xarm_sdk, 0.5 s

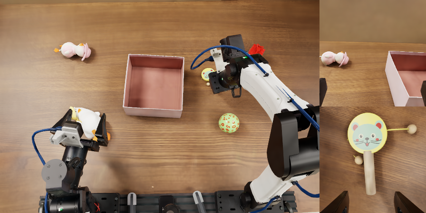R 377 -182 62, 23 6 -97, 24 -97 -1, 45. L 240 225 182, 98 -18 -7, -18 -98 7, 95. Camera 32 26 896, 31 -1 -95, -2 -100 0
right.set_servo_cartesian([377.2, -181.8, 62.4, -179.6, -13.5, 14.0])
right.set_gripper_position(401)
left.set_servo_cartesian([240.2, 224.9, 181.7, 133.6, -84.1, 36.1])
left.set_gripper_position(850)

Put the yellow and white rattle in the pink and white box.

right.set_servo_cartesian([383.8, -177.4, 15.5, -180.0, -14.5, 16.3])
right.set_gripper_position(384)
left.set_servo_cartesian([240.2, 224.9, 181.9, 133.5, -84.2, 36.2])
